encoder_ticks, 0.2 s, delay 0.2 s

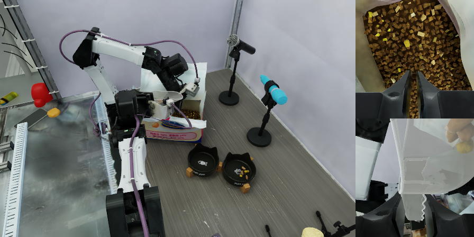R joints 81 71 53 6 20 85, 86 113 312, 47 86 -19, 4 -23 -97, 26. L joints -23 74 56 -40 14 20, 267 162 142, 38 -42 -82, -72 -69 2, 6. Camera 8 -529 843, 24 65 -72, 94 -34 0
2973,2854,2657,2114,2277,3014,26,1791,2892,2690,1593,2203,2271,6

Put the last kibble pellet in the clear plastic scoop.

2973,2854,2657,2114,2277,3014,0,1790,2882,2697,1597,2209,2272,0
